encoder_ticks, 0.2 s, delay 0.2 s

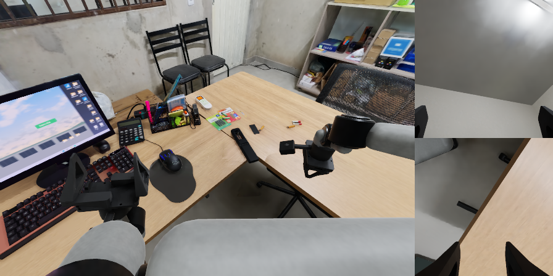R joints -28 79 -47 -141 -7 68 -60, 373 -264 121, -1 -5 -100, 94 -34 1, 36. L joints 52 19 22 -141 9 -79 -3, 239 241 372, 26 -18 95, 19 -95 -23, 89. Torso joints 607. Base. Camera 64 61 602, 70 2 -72, 0 -100 -2
1729,2945,1516,441,1964,2819,1368,36,2638,2261,2302,448,2148,1144,2008,89,607,0,0,2048

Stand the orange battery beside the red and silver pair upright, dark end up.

1729,2946,1516,441,1964,2819,1368,36,2638,2261,2302,448,2148,1144,2009,89,607,19,3,2047
